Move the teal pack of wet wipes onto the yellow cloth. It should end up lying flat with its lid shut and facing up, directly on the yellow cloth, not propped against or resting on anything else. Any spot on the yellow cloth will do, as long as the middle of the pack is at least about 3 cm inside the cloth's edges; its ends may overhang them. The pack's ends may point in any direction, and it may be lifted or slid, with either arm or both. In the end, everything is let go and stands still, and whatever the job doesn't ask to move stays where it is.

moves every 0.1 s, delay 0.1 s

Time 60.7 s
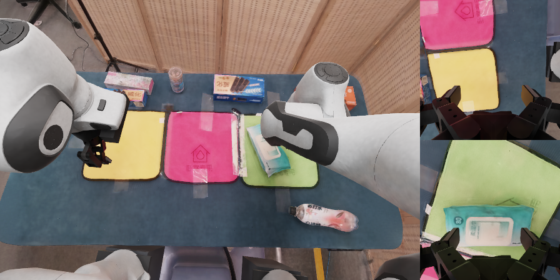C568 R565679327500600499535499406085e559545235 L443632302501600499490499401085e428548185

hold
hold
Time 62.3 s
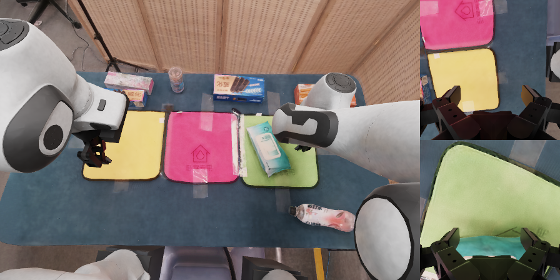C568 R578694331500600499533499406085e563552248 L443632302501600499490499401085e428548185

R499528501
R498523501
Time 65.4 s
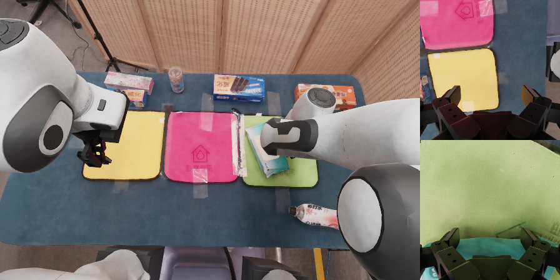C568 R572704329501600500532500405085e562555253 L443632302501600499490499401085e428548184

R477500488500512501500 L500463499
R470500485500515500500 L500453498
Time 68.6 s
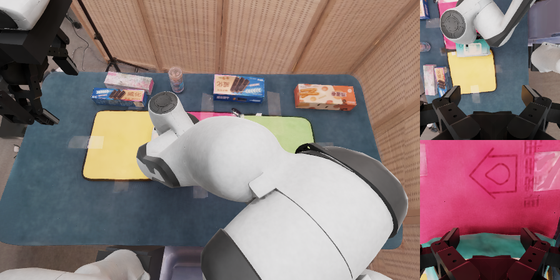C568 R471701324499600500495500400085e524563252 L443580302501600499489499401085e429546189

R451510509
R453510509
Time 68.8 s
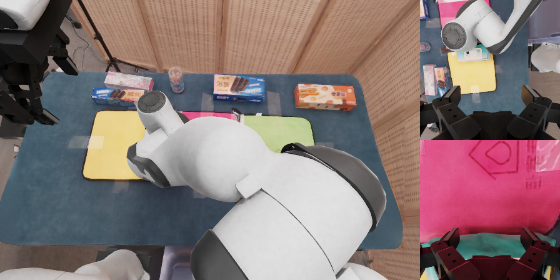C568 R465701324499600500495500400085e522565253 L443580302501600499489499401085e429546189

R455510508
R460509508
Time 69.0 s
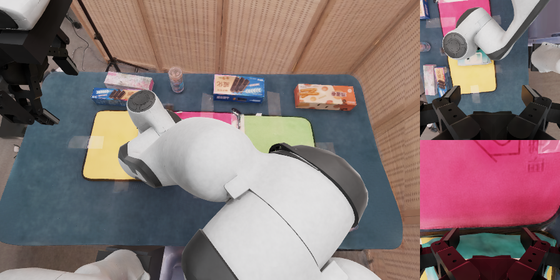C568 R459702325499600500495500400085e519568253 L443580302501600499489499401085e429546189

R463510507
R479508505
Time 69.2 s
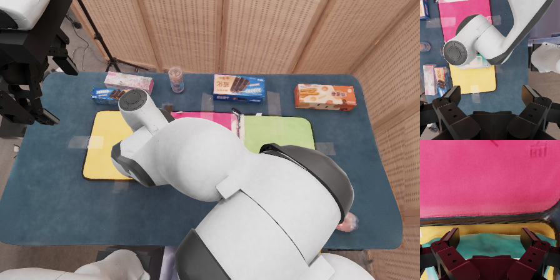C568 R454702326499600500495500400085e517569254 L443580302501600499490499401085e429546189

R494506504
R505492503
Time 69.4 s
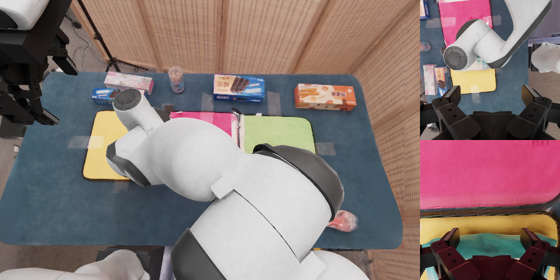C568 R452702326499600500495500400085e516570254 L443580302501600499490499401085e429546189

R512479502
R511465501
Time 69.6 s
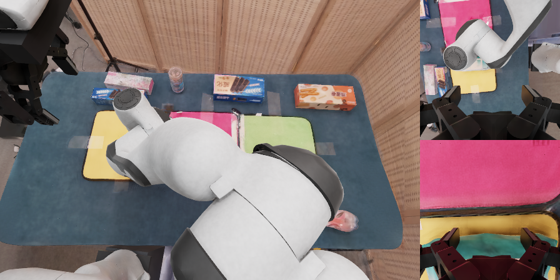C568 R453701326499600500494500400085e516570254 L443580302501600499490499401085e429546189

R510458499
R507458496
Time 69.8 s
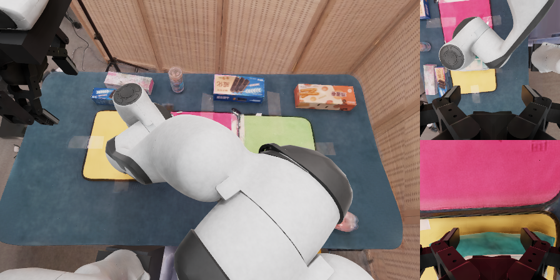C568 R454695328499600500493500400085e518567252 L443580302501600499490499401085e429546189

R506468494
R505476493
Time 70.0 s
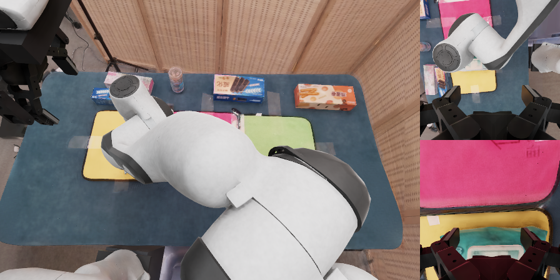C568 R454688328499600500493500400085e520564250 L443580302501600499490499401085e429546189

R505483494
R505487494
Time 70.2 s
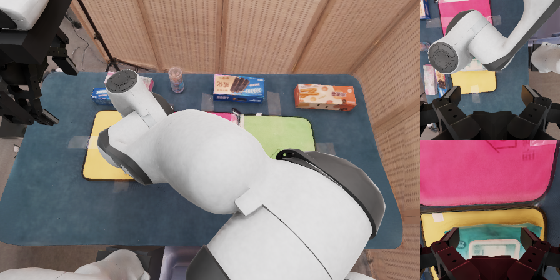C568 R454685328499600500493500400085e521563249 L443580302501600499490499401085e429546189

R504489495
R504490495
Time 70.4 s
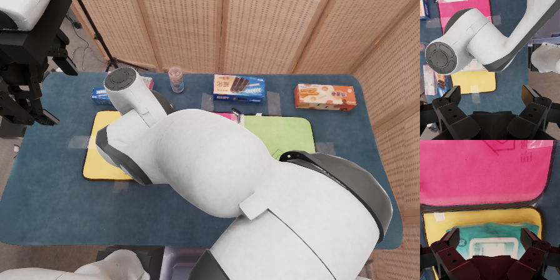C568 R454683328499600500493500400085e522562248 L443580302501600499490499401085e429546189

R503491495
R503491495
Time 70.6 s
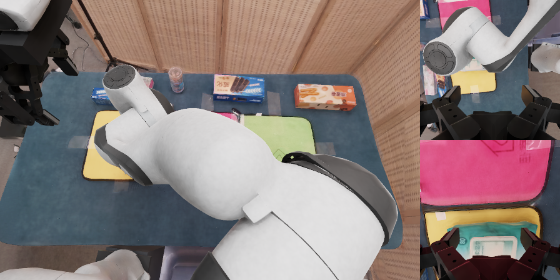C568 R455681328499600500493500400085e522561248 L443580302501600499490499401085e429546189

R503491496
R503493496
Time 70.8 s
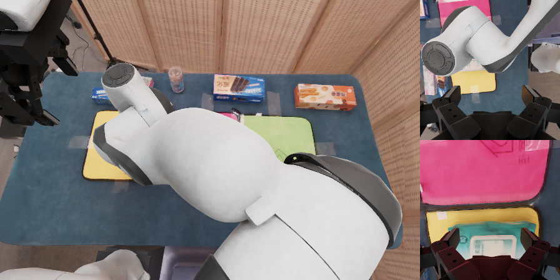C568 R455680327499600500493500400085e523560247 L443580302501600499490499401085e429546189

R503496496
R503498496
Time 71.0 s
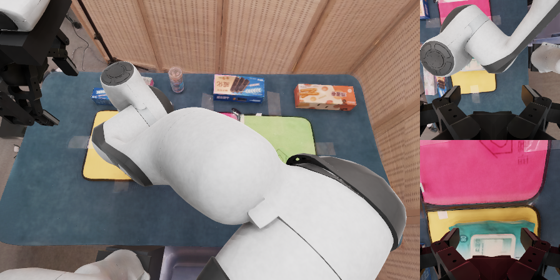C568 R455679327499600500493500400085e523560247 L443580302501600499490499401085e429546189

R503500496
R503501496
